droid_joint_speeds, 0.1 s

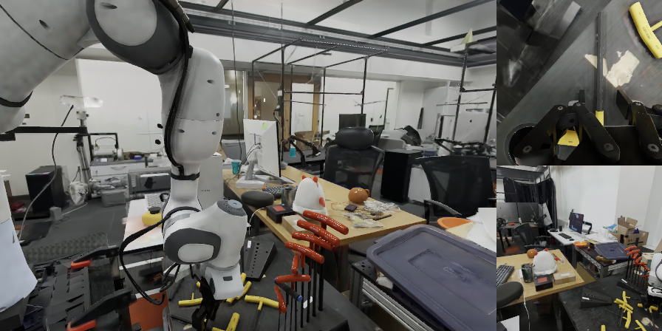R joints -29 55 10 -131 -8 175 42, 381 -69 21, -13 20 -97, 85 53 0, 47. Camera 168 -569 551, 56 80 -20, 82 -58 -1

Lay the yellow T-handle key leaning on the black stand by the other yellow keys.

[-0.06, -0.35, 0.07, -0.24, 0.01, -0.11, 0.02, 0.48]
